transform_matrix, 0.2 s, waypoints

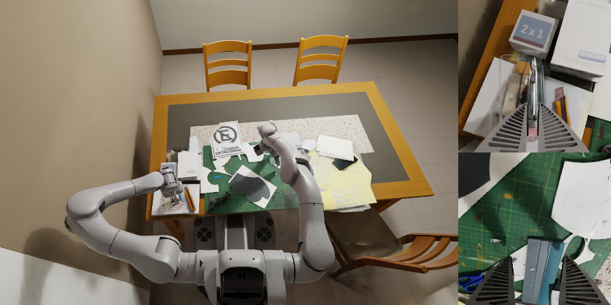R 656 -233 40, 9 -27 -96, 95 30 1, 86. L 420 322 79, 24 10 -97, 37 -93 0, 16. Camera -114 38 1359, 52 0 -85, 0 -100 0
right matrix: -0.290 0.952 0.094 0.656 0.912 0.305 -0.273 -0.233 -0.289 0.006 -0.957 0.040; gripper: 0.086
left matrix: 0.900 0.365 0.240 0.420 0.352 -0.931 0.097 0.322 0.259 -0.003 -0.966 0.079; gripper: 0.016

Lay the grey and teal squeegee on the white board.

right matrix: -0.298 0.950 0.097 0.657 0.909 0.313 -0.275 -0.232 -0.291 0.007 -0.957 0.013; gripper: 0.103
left matrix: 0.900 0.364 0.239 0.421 0.352 -0.931 0.092 0.322 0.256 0.002 -0.967 0.079
